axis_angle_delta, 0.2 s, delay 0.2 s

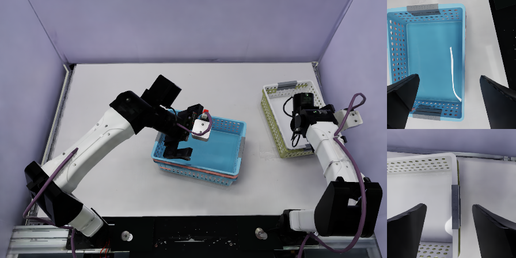R 280 -430 171, 20 -79 -58, -98 -15 -14, 67. L 213 1 256, -10 -73 -68, -96 25 -12, 85. Camera -156 8 963, 51 -1 -86, -2 -100 1

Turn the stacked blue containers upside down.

right position: 0.0 0.1 2.5; rotation: 0.50 -0.74 0.44 1.0; gripper: 6.8
